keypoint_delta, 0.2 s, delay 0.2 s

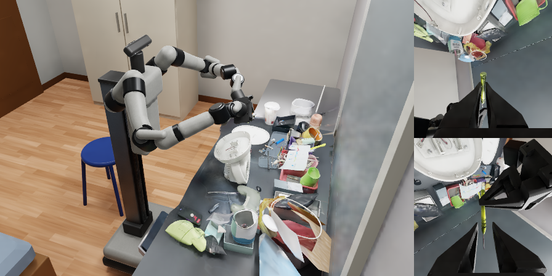R 185 710 1204, 58 60 55, 1 -68 73, 28. L 183 751 1244, 40 55 -73, 91 -15 39, 9. Camera 1123, 0 56 83, 100 0 0

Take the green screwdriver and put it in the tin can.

R503503502500488511500515483 L500500500495501498506499502
